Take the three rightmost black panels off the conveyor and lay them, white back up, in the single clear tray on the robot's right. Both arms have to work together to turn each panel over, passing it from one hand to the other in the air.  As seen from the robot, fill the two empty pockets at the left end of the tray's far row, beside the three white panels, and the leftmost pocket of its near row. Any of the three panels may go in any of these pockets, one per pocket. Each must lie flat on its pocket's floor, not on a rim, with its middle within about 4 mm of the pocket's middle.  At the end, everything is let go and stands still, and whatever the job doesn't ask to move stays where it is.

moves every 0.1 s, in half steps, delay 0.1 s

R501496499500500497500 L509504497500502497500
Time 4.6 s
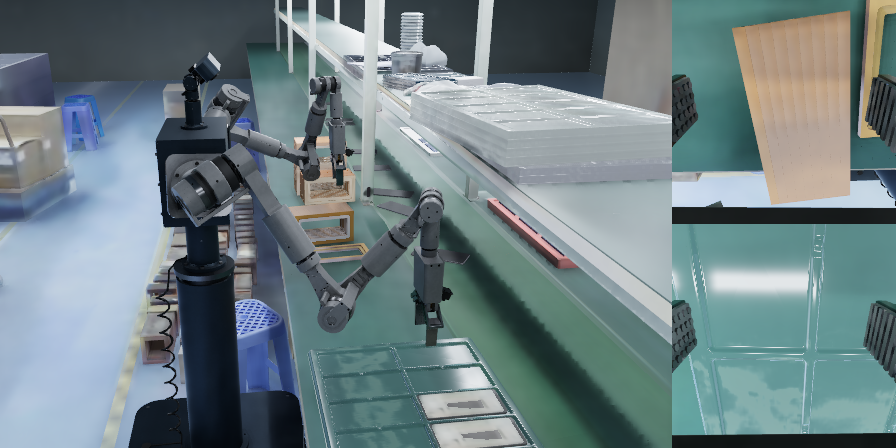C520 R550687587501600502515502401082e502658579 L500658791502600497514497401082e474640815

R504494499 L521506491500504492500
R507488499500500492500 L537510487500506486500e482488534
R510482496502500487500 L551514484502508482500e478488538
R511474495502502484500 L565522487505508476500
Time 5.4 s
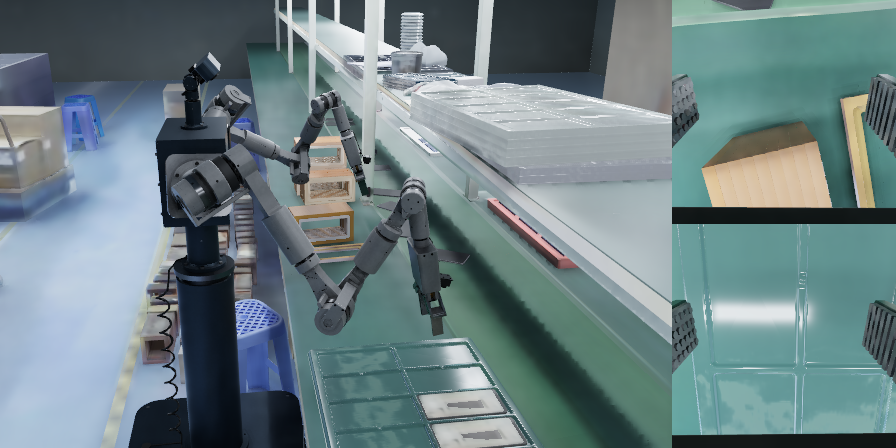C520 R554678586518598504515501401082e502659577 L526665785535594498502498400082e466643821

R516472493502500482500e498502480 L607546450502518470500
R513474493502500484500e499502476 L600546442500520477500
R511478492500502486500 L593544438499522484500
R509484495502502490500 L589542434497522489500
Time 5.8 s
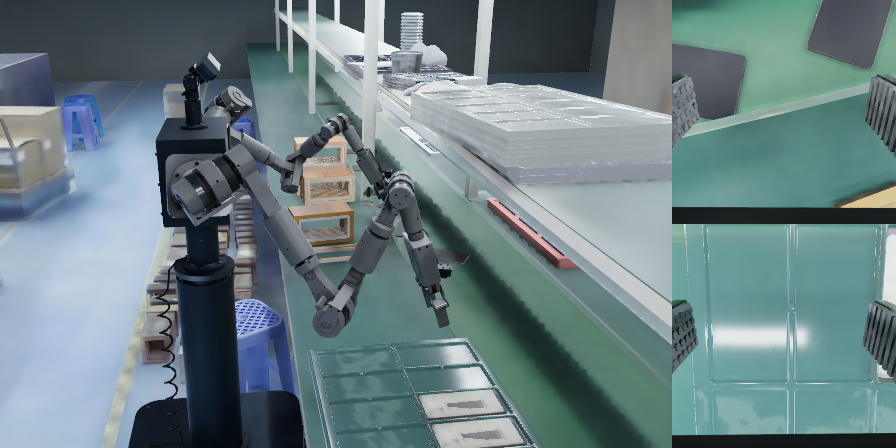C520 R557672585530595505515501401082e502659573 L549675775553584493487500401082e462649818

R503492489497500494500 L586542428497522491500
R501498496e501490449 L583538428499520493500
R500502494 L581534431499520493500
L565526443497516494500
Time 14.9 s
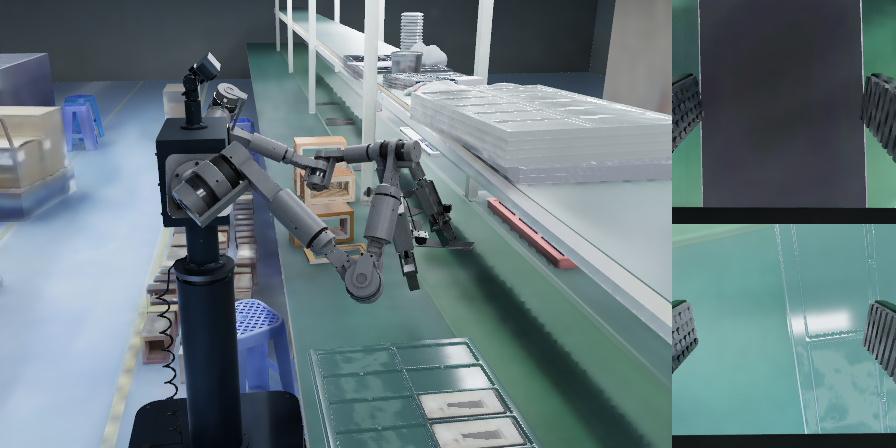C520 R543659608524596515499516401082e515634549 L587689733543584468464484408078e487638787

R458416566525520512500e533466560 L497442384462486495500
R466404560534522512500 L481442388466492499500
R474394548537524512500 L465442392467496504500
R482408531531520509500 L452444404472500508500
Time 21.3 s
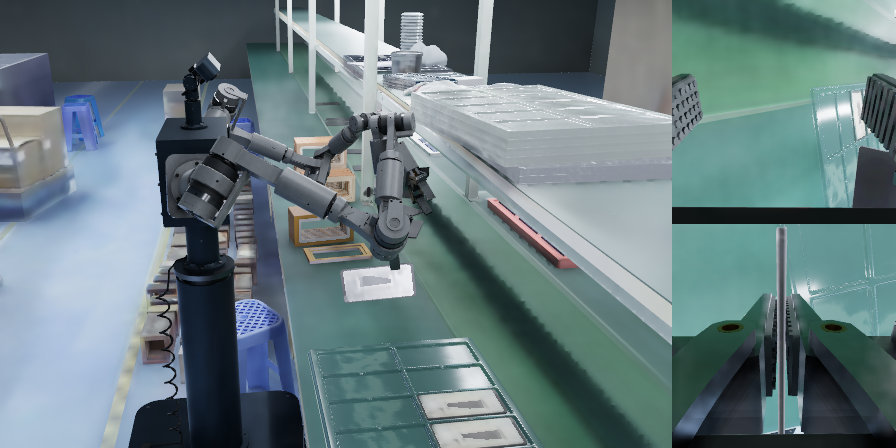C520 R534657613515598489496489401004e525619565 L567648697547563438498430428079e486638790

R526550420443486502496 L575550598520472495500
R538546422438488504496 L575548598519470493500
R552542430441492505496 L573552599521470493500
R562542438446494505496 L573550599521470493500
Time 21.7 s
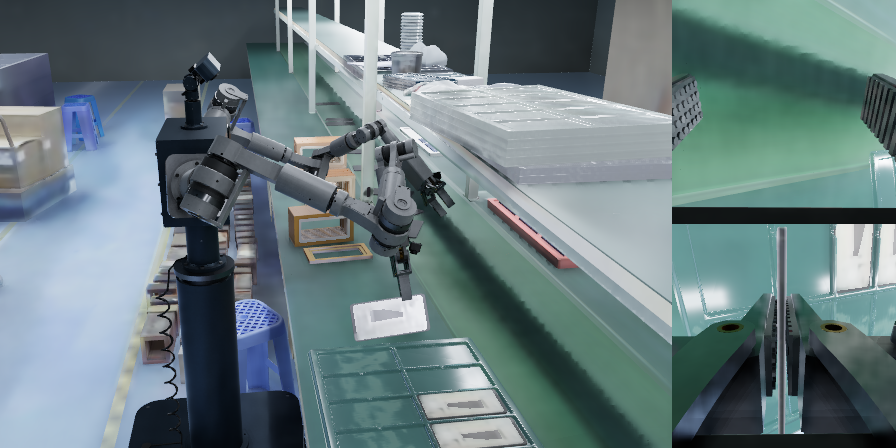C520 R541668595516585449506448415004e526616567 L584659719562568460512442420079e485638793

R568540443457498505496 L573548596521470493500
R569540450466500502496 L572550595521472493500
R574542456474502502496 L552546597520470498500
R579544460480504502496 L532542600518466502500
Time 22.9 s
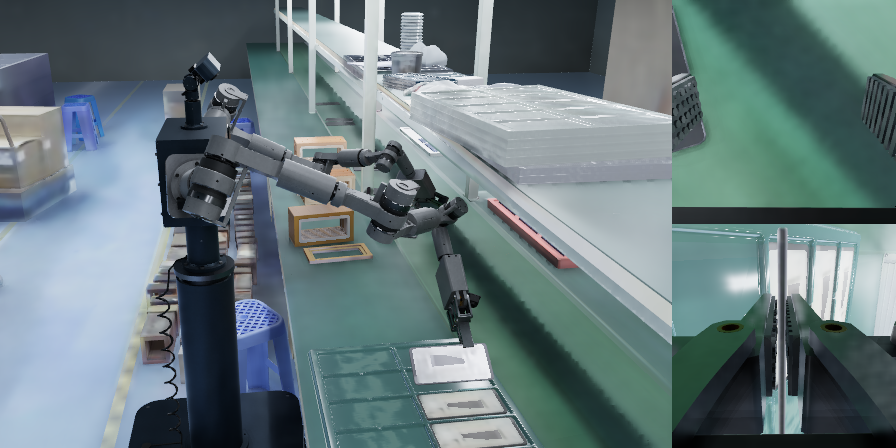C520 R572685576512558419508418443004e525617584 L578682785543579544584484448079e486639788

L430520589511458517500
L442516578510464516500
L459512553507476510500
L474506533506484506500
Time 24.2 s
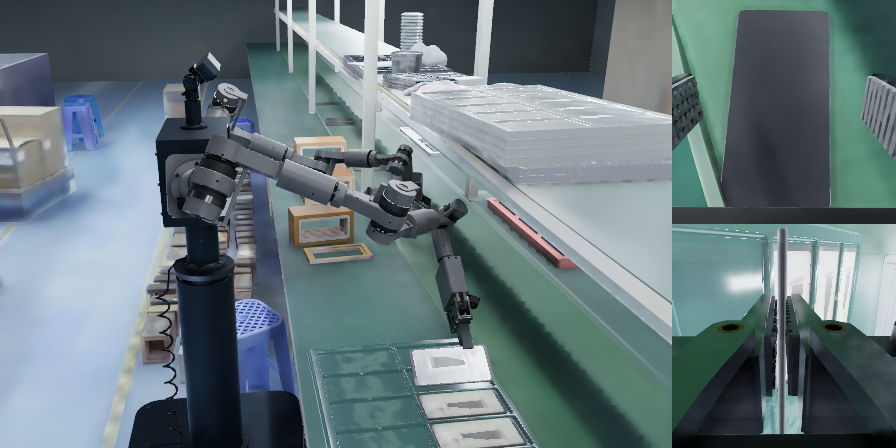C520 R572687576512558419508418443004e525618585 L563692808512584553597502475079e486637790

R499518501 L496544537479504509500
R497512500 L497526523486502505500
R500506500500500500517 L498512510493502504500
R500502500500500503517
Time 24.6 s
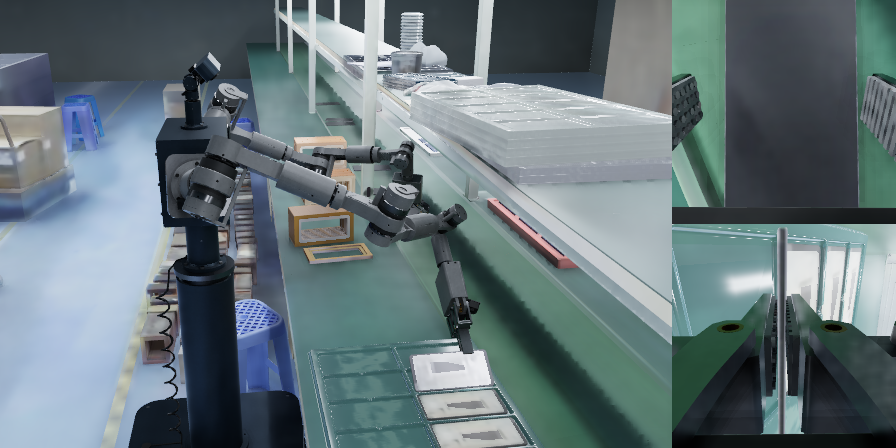C520 R572690576513557419507418443005e525619585 L561699813508590542596505472079e485637795

R499502499500500503516
R500500500500500500505
hold
hold
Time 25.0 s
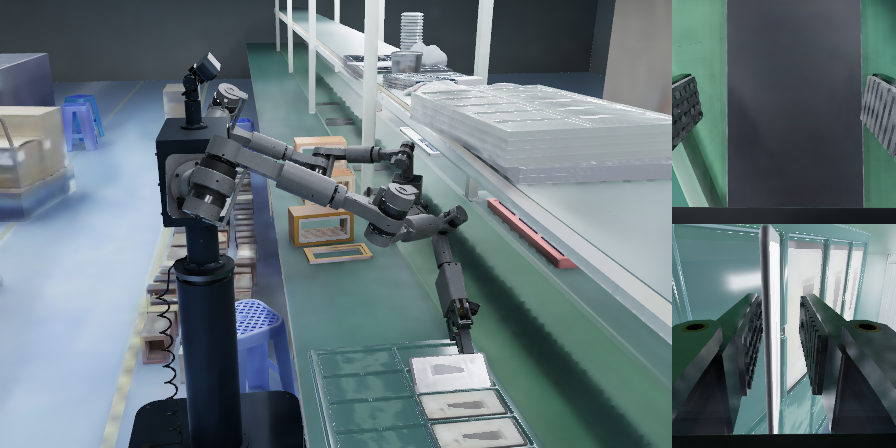C520 R572690576512557419508418444020e525619585 L562699813508590542596505472079e485637795

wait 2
R500502500
R500506500508500500500
R500510503516500502500
R500512500520500503500
R500514500523500503500
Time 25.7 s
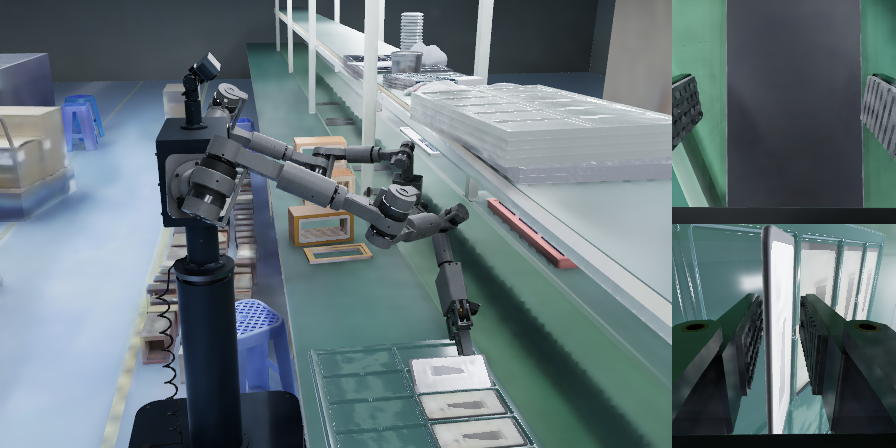C520 R572692577512564424510423437020e525619581 L562699813508590542596505472079e485637795

R500512500521500502500
R499512501520500503500
R500512503517502503500
R500510506516502502500
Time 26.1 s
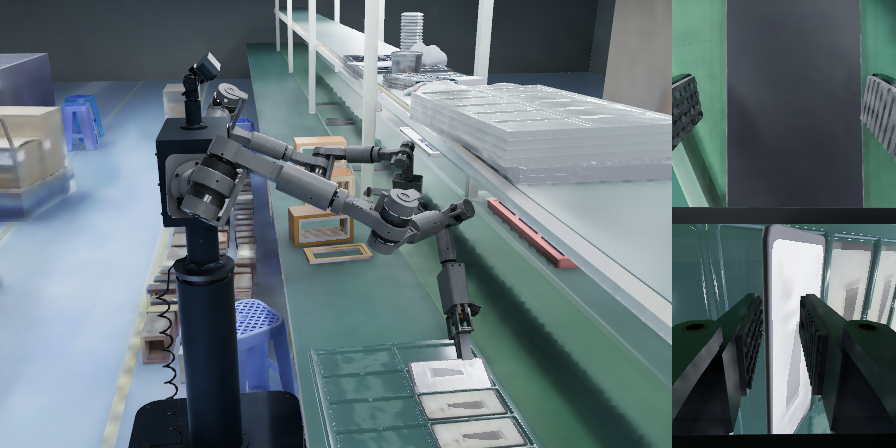C520 R572695578510576436511435425020e525618572 L562699813508590542596505472079e485637795

R498506513510500502500
R498502516
R494496517
R491492517
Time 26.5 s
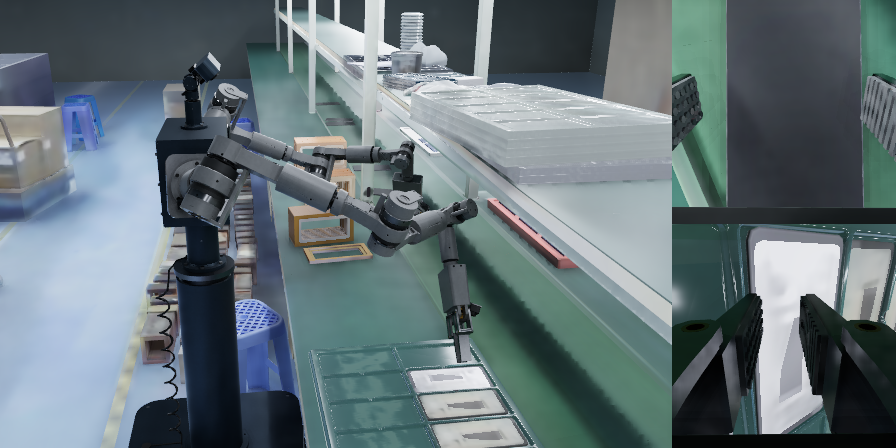C520 R571696580509579439511438422020e525618570 L562699813508590542596505472079e485637795

R480464502494500500540
R469438491490500498540
R459440501493496493540e499496476
R452448510500492489530e496506470
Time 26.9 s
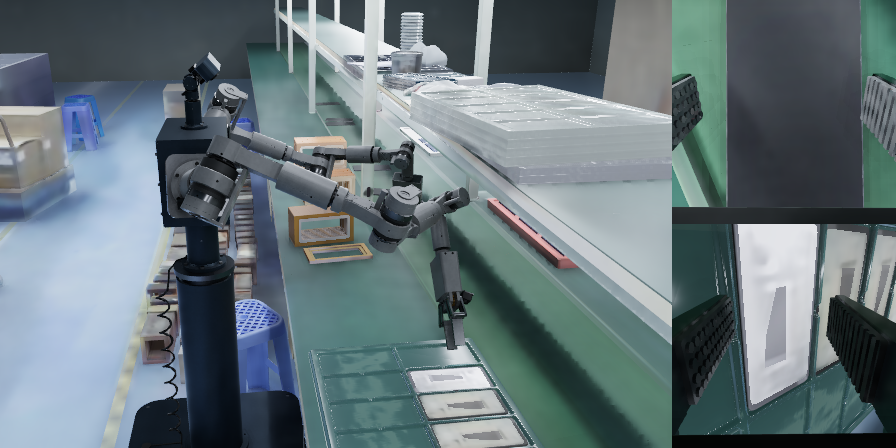C520 R566687581510576436511435425056e526616569 L562699813508590542596505472079e485637795

R439468534513484482518
R431480552523478475510
R461478529544482482500
R496472501561490491500
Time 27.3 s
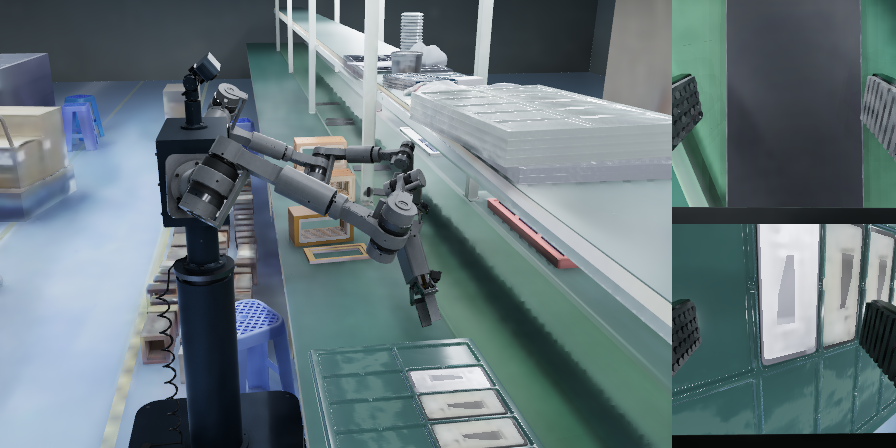C520 R552679591529584455513450414079e522617554 L562699813508590542596505472079e485637795

R517464478565498493500
R519464473565498496500
R518470472548498495500
R512478472533500496500
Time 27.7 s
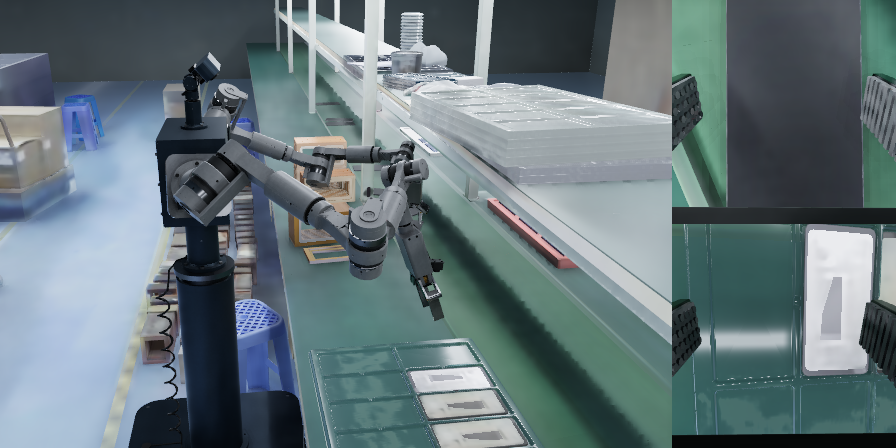C520 R556672589533594494514489402079e513610526 L562699813508590542596505472079e485637795

R503492483517500500500
R503500486
hold
hold
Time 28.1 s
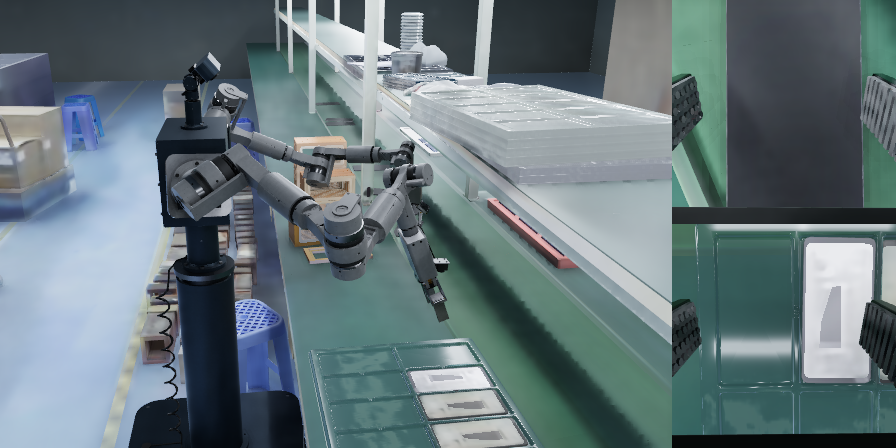C520 R557670586534594505514500401079e505605514 L562699813508590542596505472079e485636795

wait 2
L503508500
L504516499501498501500
L501520499
L501520499
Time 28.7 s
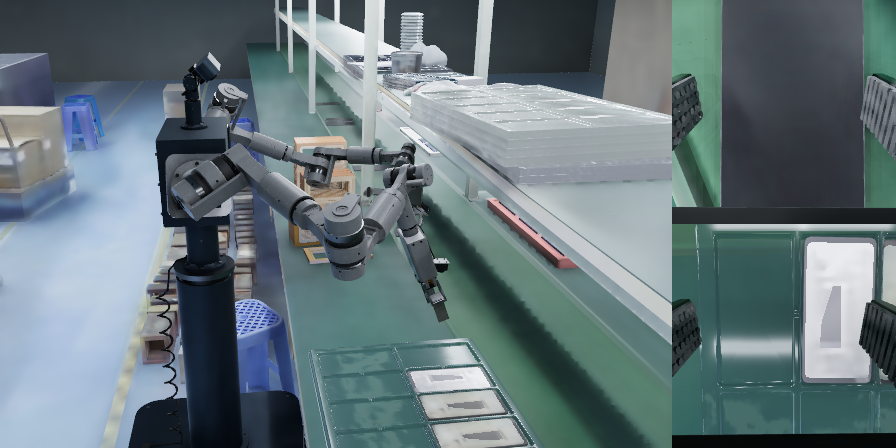C520 R557670586534594505515500401079e505605514 L562701814507590542596505473079e486636794

L499516501500500503500
L497512500
L499508499500500503500
L497506500501500504500
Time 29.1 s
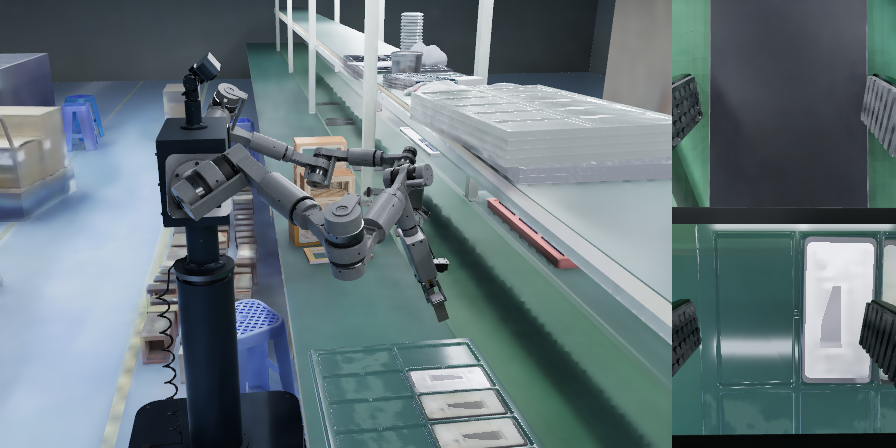C520 R557670586534594505515500401079e505605514 L563703814506590542596506473079e486636792

L496504501
L493504501
L491504503
L491504503
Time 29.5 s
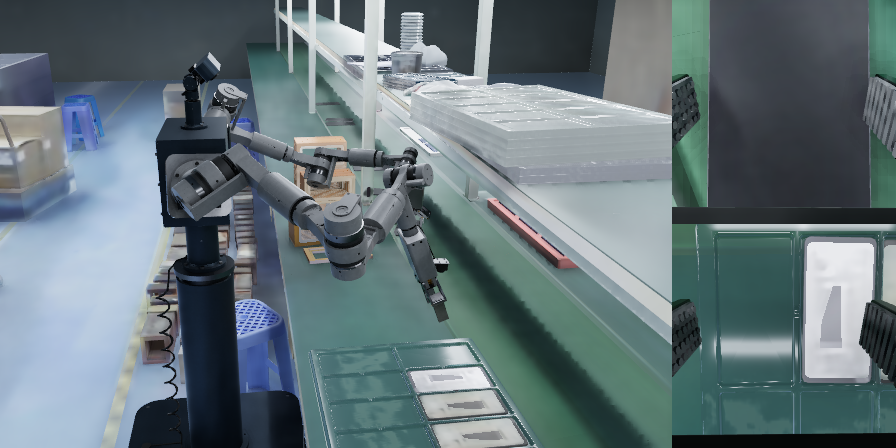C520 R557670586534594505515500401079e505605514 L562703814506590543596507473081e487636792

L493502501
L496502501
L496504501
L497504500
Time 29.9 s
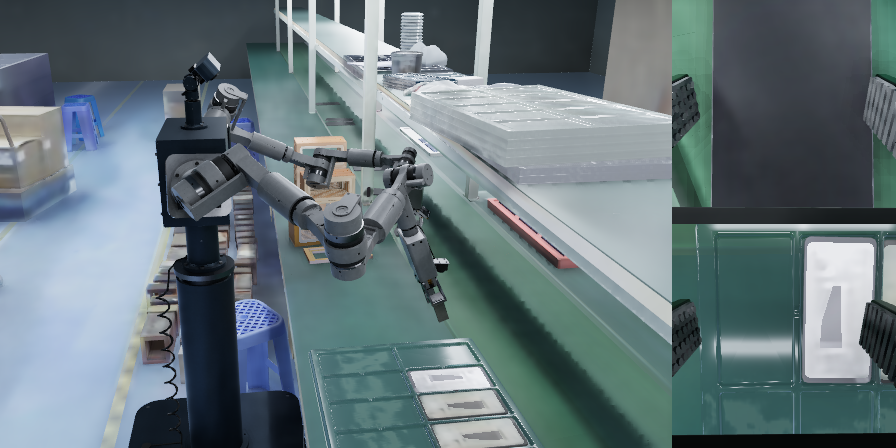C520 R557670586534594505515500401079e505605514 L562703814506590543596507473081e486637792

hold
L497502500
L496502501
L496502501
L497502500
L497502500
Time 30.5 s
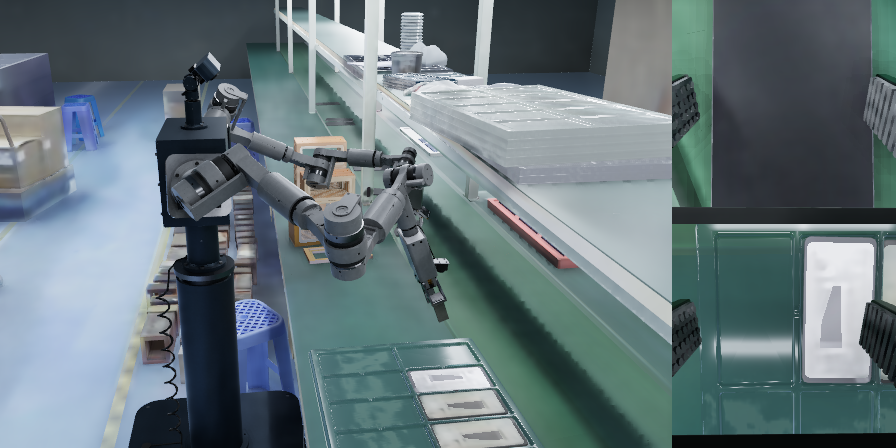C520 R557670586534594505515500401079e505605514 L562704814506590543596507473081e485637793

L496504501
L496504501
L497502500
L500502500497500491500
L500502500495500483500
L501506501496500487500
L506504500
L511502497
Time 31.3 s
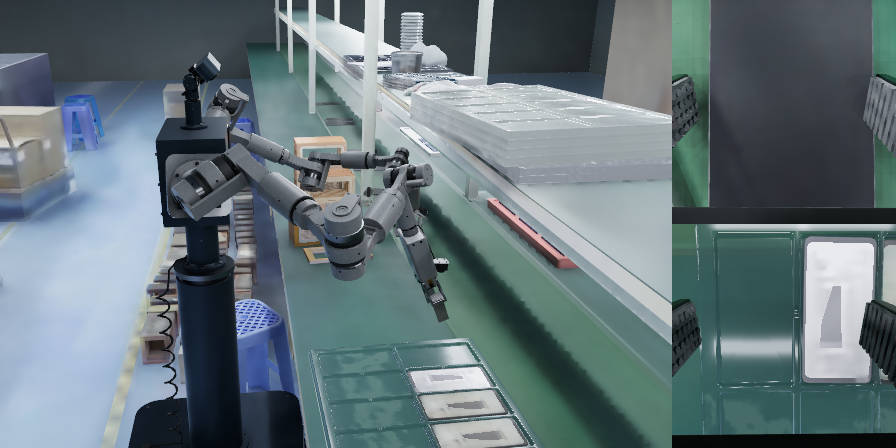C520 R557670586534594505515500401079e505605514 L562704813513590541596499473081e482641797

L514500495
L514500495
L514500495
L516500496
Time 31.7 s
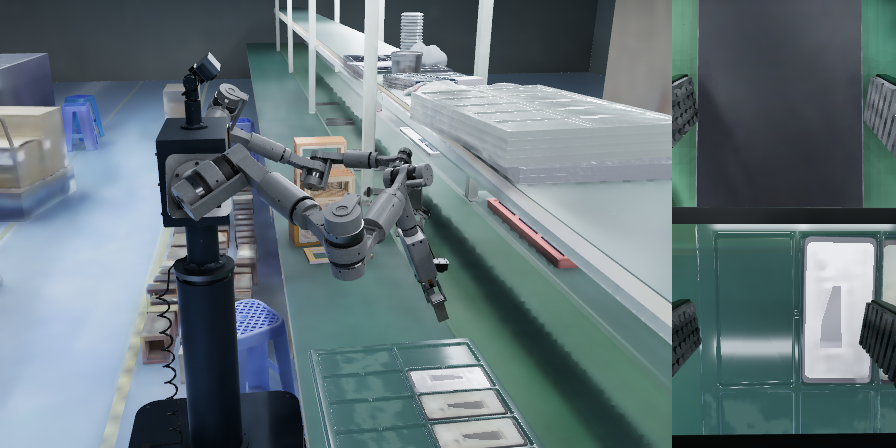C520 R557670586534594505515500401079e505605514 L564704813513590541596499473081e483639795

L516500496
L510500496
L503500497
L501502499500500503500
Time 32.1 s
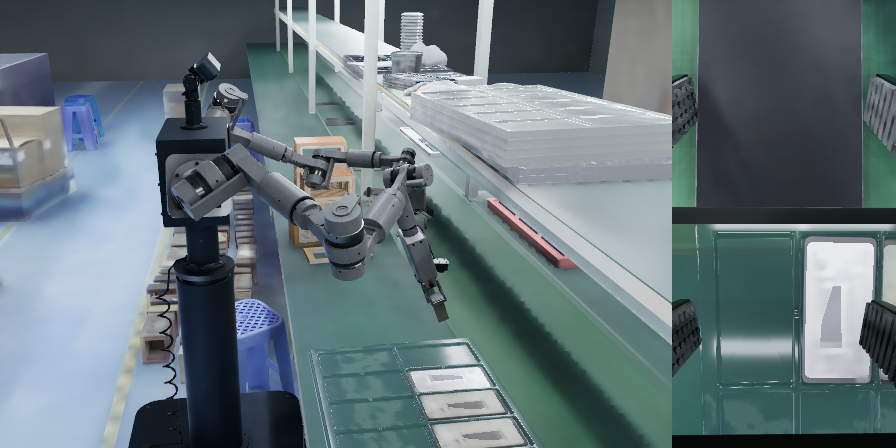C520 R557670586534594505515500401079e505605514 L567704813513590541596499473081e485638793

hold
L501502499
hold
L499502499
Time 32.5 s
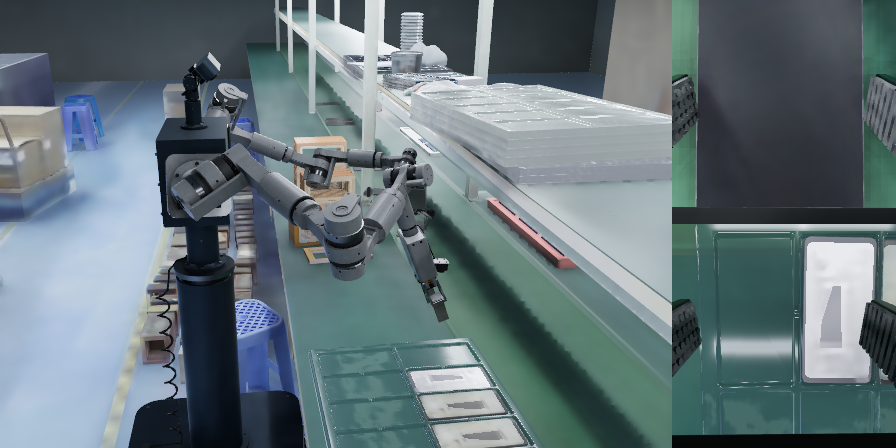C520 R557670586534594505515500401079e505605514 L567705813512590541596500473081e486637792

hold
L500502500500500503492
L500502500500500503492
L500500500500500500492
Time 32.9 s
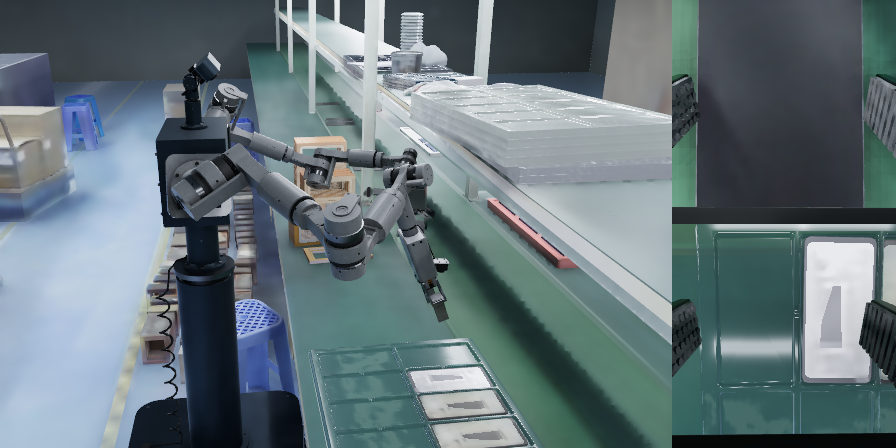C520 R557670586534594505515500401079e505605514 L567704813511590541596500473080e486637792

L500500500500500500494
L500498500500500500495
L500494500500500500495
L499490499500500500505
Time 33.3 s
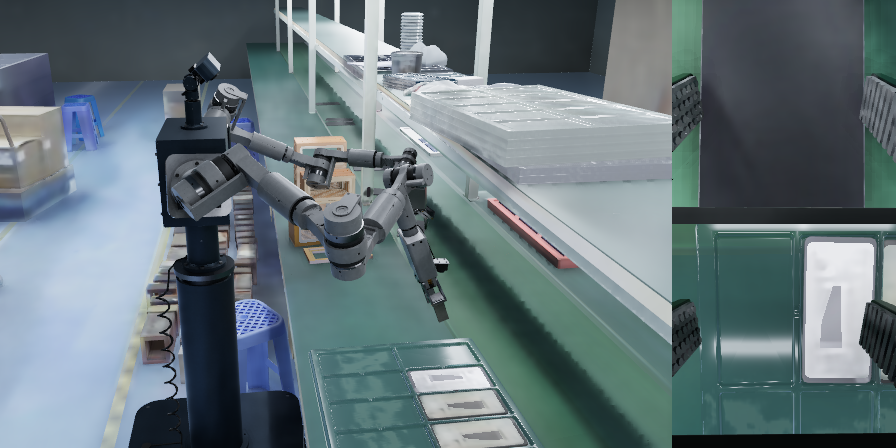C520 R557670586534594505515500401079e505605514 L567704812512590541596500473078e486637792

L500484500
L500490500
hold
hold
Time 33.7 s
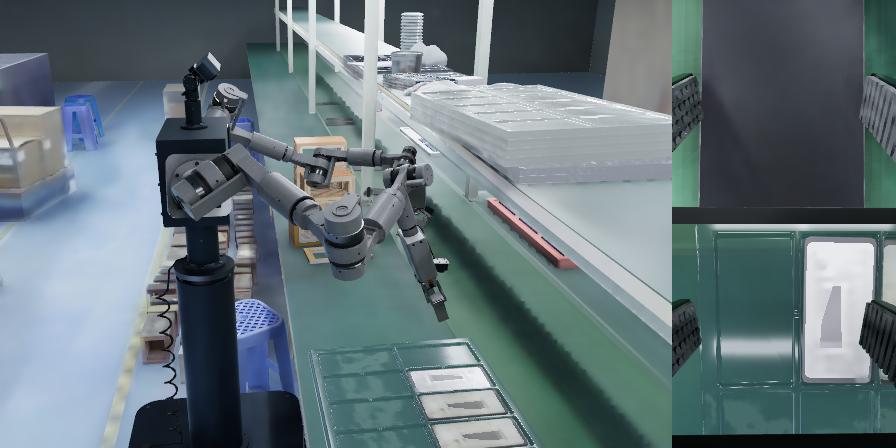C520 R557670586534594505515500401079e505605515 L567703812512590541596500473078e486637792

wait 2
R494496508501502501500 L500496500
R490490515 L500492500
R478480538507506504500 L506482492500504500500
R468472556511510506500 L510476485500508497500
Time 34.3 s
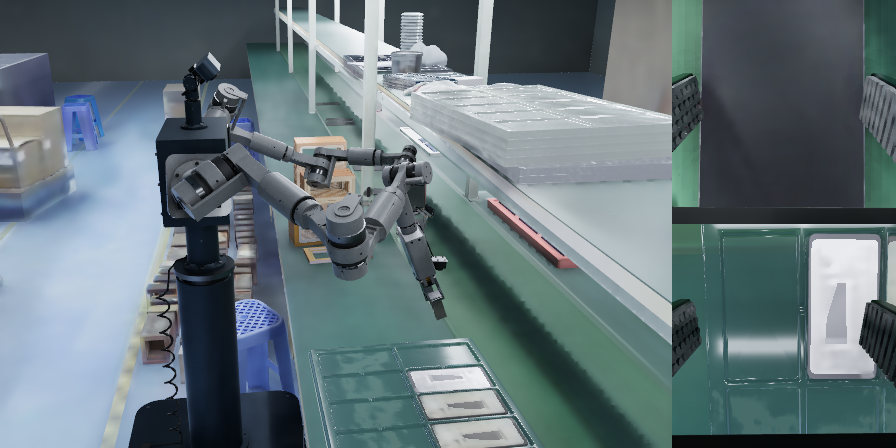C520 R555669588533594505512501401079e507606517 L567702812512590541596500472078e486636793

R458462574513510507500 L523468461497514491500
R452454585515512510500 L534464443496520487500
R449444594520514512500 L547464419496528482500
R446436597521516510500 L556466402496534479500
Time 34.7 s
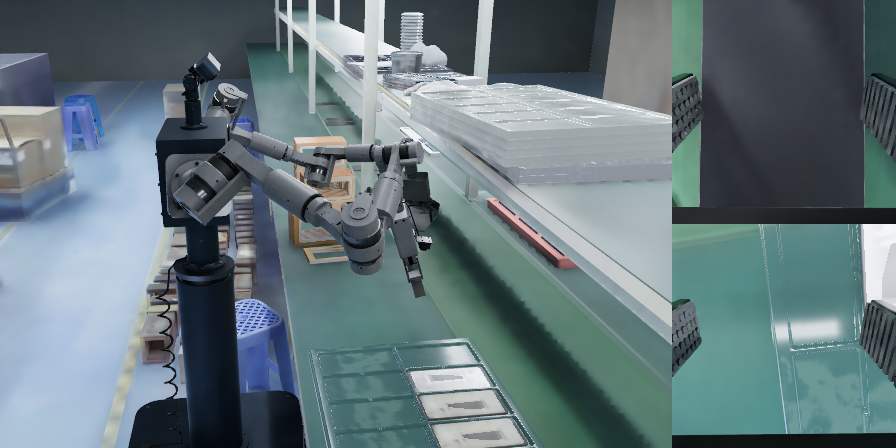C520 R545661604527596512501512401079e514607526 L573694802524590537592492461078e486637793

R455426583525518512500 L556468396496536479500
R462418567528518512500 L554468398496534479500
R471410548531520512500 L556470396496536479500
R477402536534522512500 L559468391496538476500
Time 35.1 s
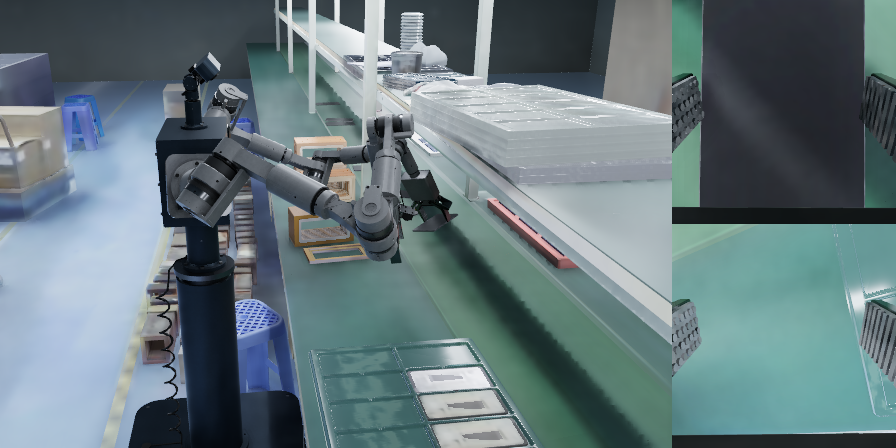C520 R535645620520594528485531406079e519605535 L586687780547585525576476439078e485639791

R487412524530520510500 L559466388495538477500
R490424518525516506500 L557466389495538477500
R493450510518512505500 L540464392493536479500
R497470506511508503500 L523466392490536484500
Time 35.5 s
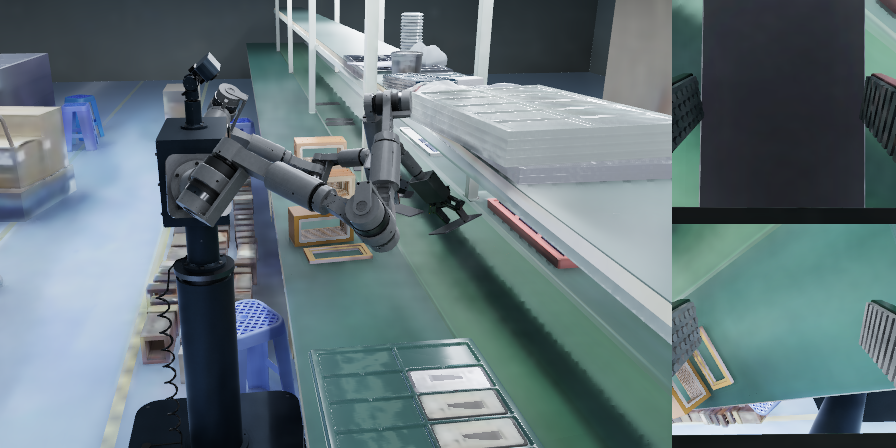C520 R532628625518588544471548417079e519601533 L598679756565575505550462422078e485641788

R499488501 L496464395489532491500
L472462399487530496500
L450460399483530500500
L433458401480528505500
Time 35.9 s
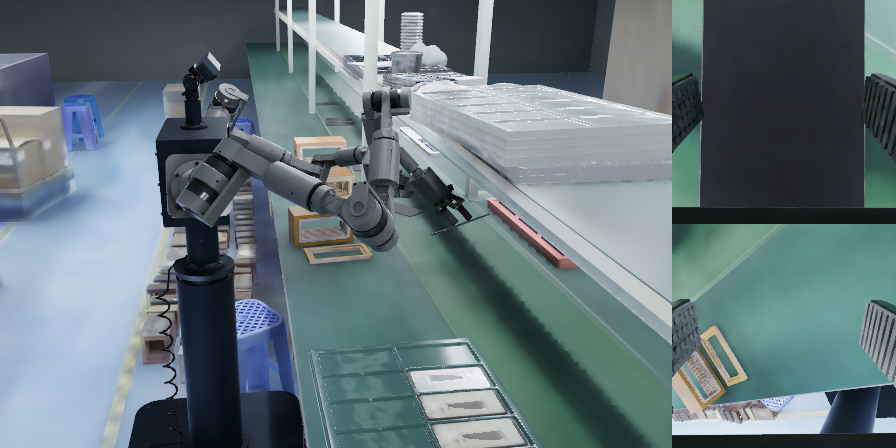C520 R531625626519586547468550420079e519600532 L595671733568571482527453416078e484641788

L427458401480528505500
L427456401480528505500
L427458401480526505500
L427456401480526505500
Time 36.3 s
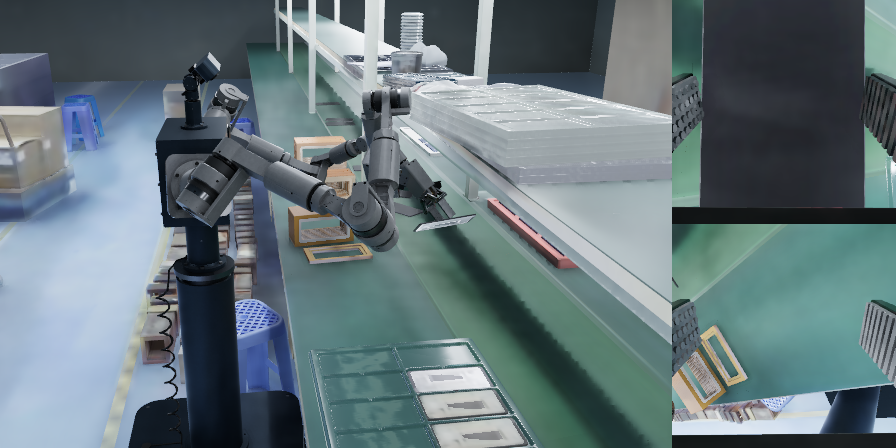C520 R531625626519586547468550420079e519600532 L580663712559569458512441420078e483643788

L426456400481528507500
L427458401481528507500
L430456404482528504500
L432460410482526504500
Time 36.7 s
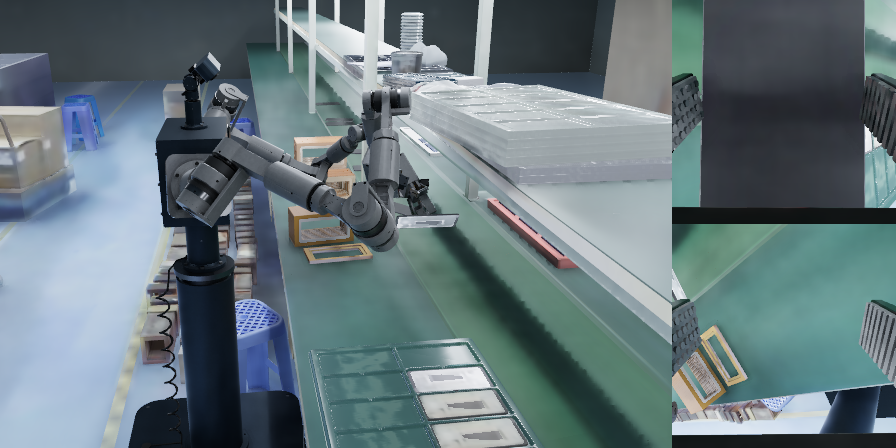C520 R531625626519586547468550420079e519600532 L564654691545564438499431428078e484643783

L431458405481526507500
L427458401481528507500
L427456401480528505500
L427456404480526505500
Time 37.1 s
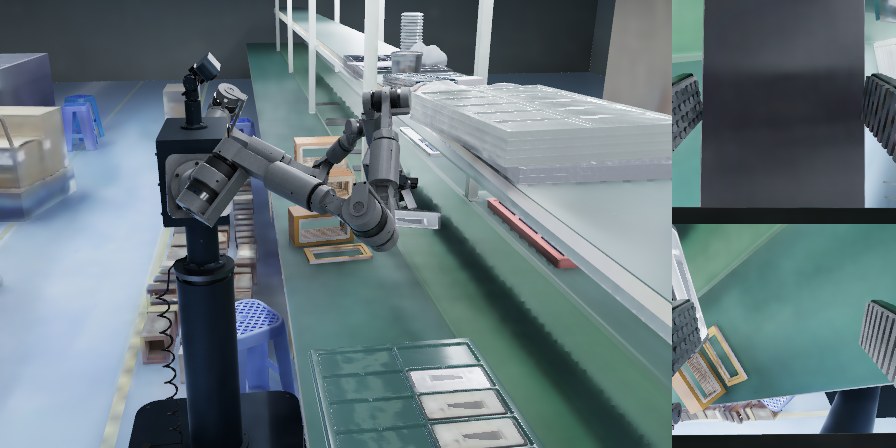C520 R531625626519586547468550420079e519600532 L546644667525554420487420442078e485644775

L438464418486522505500
L449472433487518504500
L467480454491512503500e509486495
L478488471496508501500e513482507
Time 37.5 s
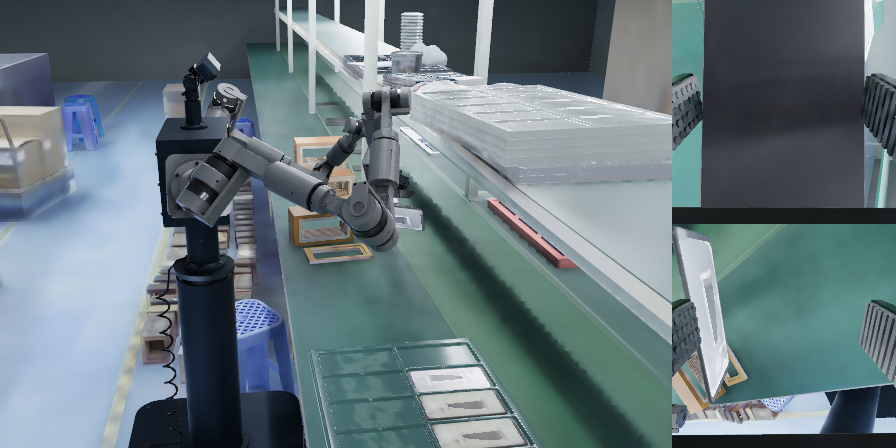C520 R531625626519586547468550420079e519600532 L536638654513547413483414451078e485643769

L493496490
hold
hold
hold
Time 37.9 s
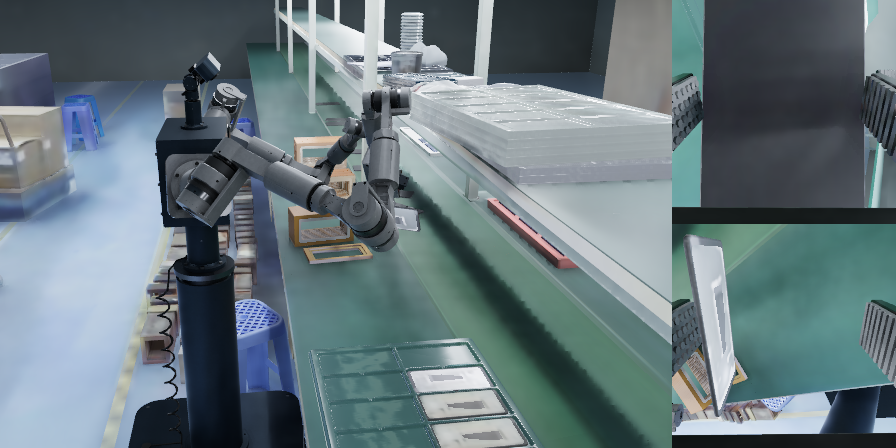C520 R531625626519586547468550420079e519600532 L534638651510546412482414453078e487642769

R504500507500500500460
R505500514499500501460
R511498531499500501460
R517498547500500500470
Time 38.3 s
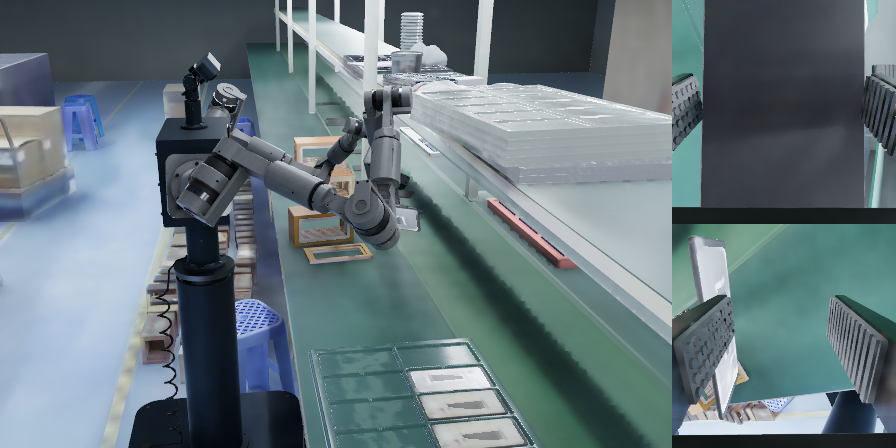C520 R533625628519587546467550420040e520600534 L534638651510546412482414453078e487641769

R519496554500498500490
R517498555
R515500550
R513504543
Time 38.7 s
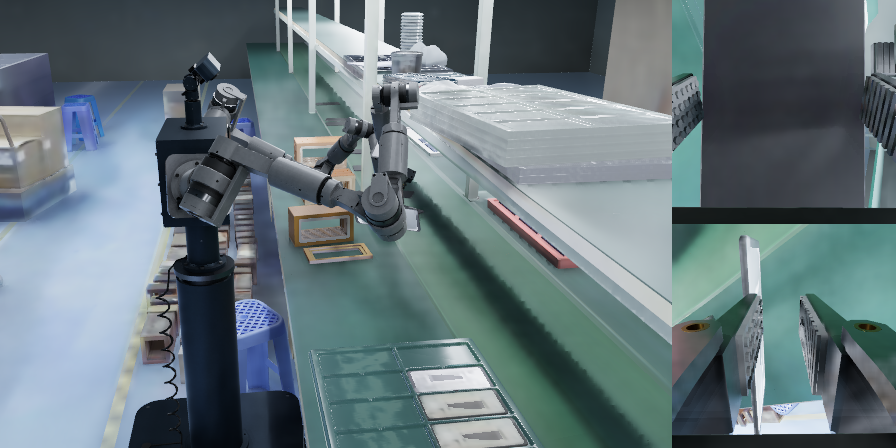C520 R537625638518587546467550420020e524600545 L534638651510546412482414453078e487641769

R511514534
R507520527
R505518517
R504516510
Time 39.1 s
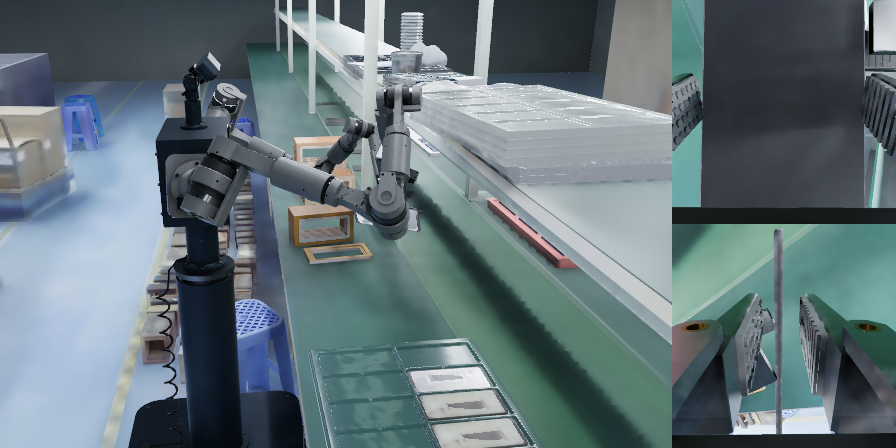C520 R539628645518587546468550419020e526602551 L534638651510546412482414453078e487641769

R501510504500500500480
R500506503500500500480
R500502500500500500491
hold
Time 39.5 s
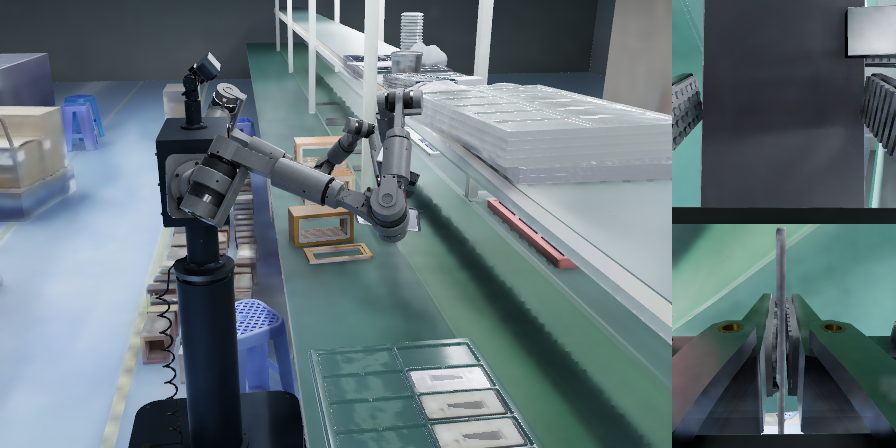C520 R540630646518587546468550420004e526604551 L534638651510546412482414453078e487641769

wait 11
L501500501500500500514
hold
L503496506
L504492510e509486521
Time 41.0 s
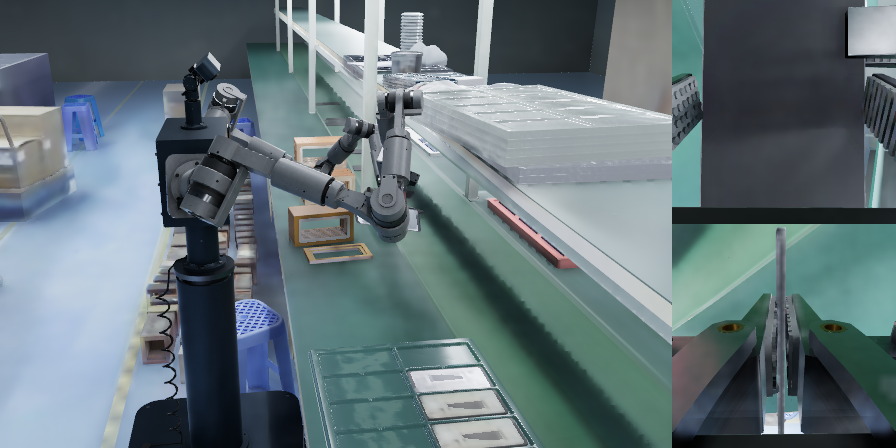C520 R540630646518587547467550420004e526604551 L534638651510546412482414453079e487641770

R500504497497500500497 L511486523e512480533
R499506493497498500497 L518482539
R493520476487494498497 L533490554504496496500
R491532459477490500497 L547500566507494493500
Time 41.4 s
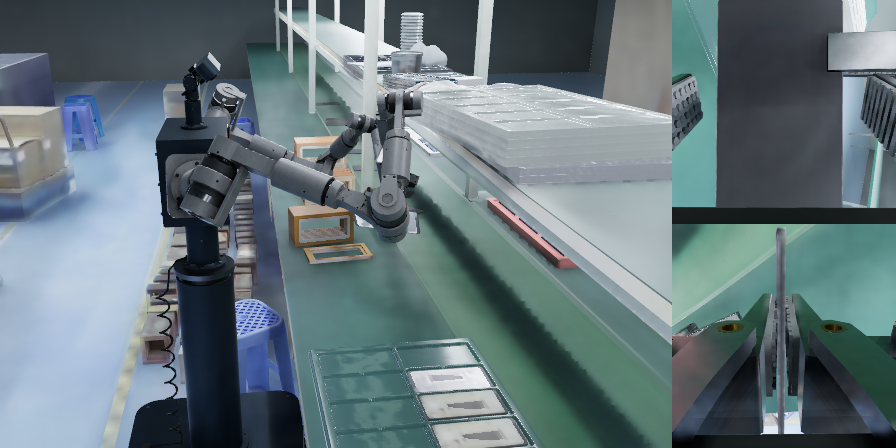C520 R539632644517588544469547417004e526603552 L537635657511546412481414452079e489638775

R487550438465484498497 L559522570513490490500
R486564419456480498496 L568538571517488489500
R483572408451478498496 L575554575520488486500
R483576402446476496496 L582564579522486485500
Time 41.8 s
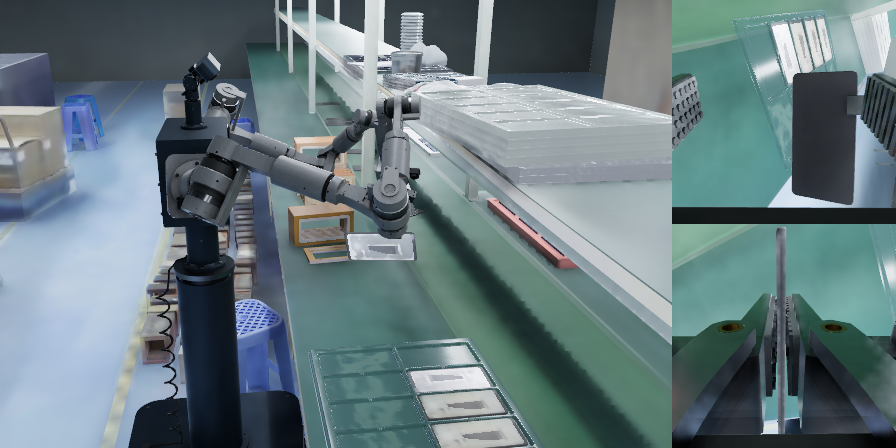C520 R536644629515597519481522404004e526601552 L550639672521554418478421443079e489635783

R488576404445476498496 L583568581522484485500
R493572407443478499496 L583566584523484483500
R510564412441480502496 L582568582523484483500
R523556417439484503496 L583568581523484483500
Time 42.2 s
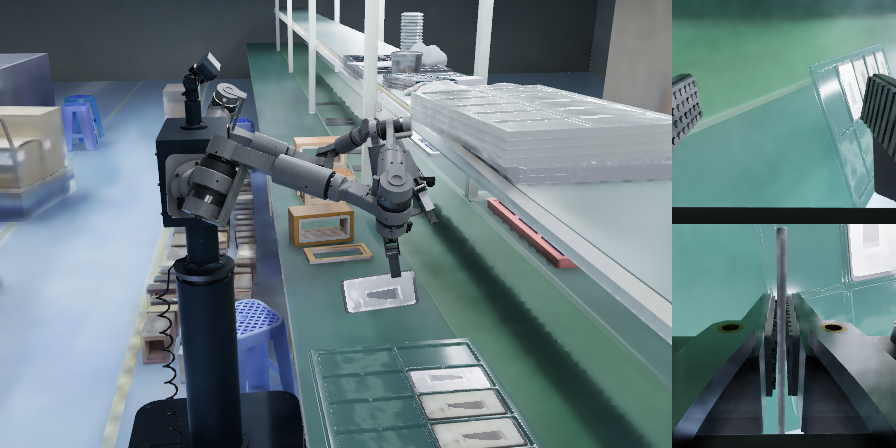C520 R535659608516597480498480402004e527602557 L568653689537563431477435428079e488635788

R538548430439488506496 L578566578522486485500
R549544442439490506496 L574562574520486486500
R563546464446494505496 L566558583520486486500
R572550486452498505496 L560554592520488486500
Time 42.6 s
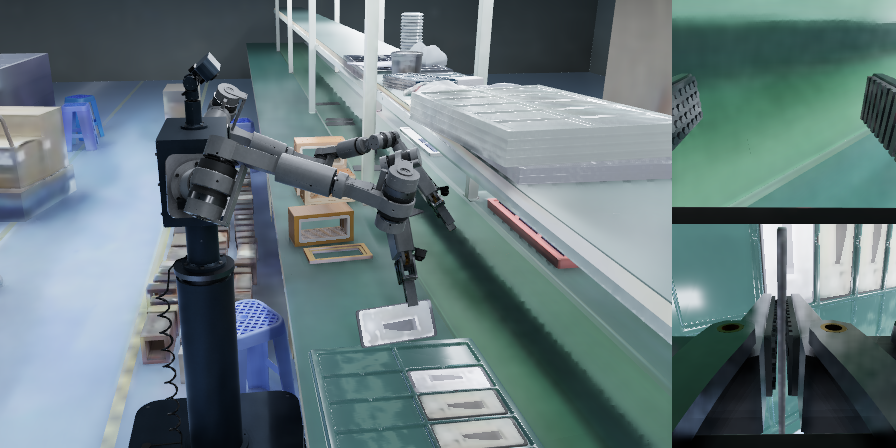C520 R545670593516579441508439421004e528606571 L585666705552567447478450416079e487637791

R575548514465502504496 L542544607519492490500e484514527
R574548534474504502496 L525534618519494493500e479512539
R563542537482504501496e472526618 L512524628516494496500
R550534535486504503496e464522618 L500518633514496497500
